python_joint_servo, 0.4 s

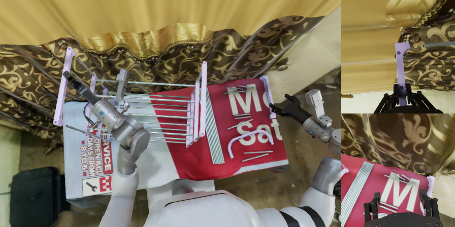R joints -25 28 46 -110 6 36 63, 369 -437 301, 77 29 -56, 37 -93 1, 72. L joints -16 3 18 -122 134 39 -68, 493 315 538, 78 63 0, 0 0 -100, 13. Camera 197 44 1136, 22 -3 -98, -15 -99 0
right.servo_j([-0.445, 0.487, 0.801, -1.915, 0.106, 0.628, 1.098])
right.gripper.move(0.072)
left.servo_j([-0.287, 0.058, 0.312, -2.128, 2.343, 0.684, -1.187])
left.gripper.move(0.013)

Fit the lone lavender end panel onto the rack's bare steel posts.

left.servo_j([-0.251, 0.064, 0.320, -2.121, 2.333, 0.718, -1.154])
left.gripper.move(0.000)
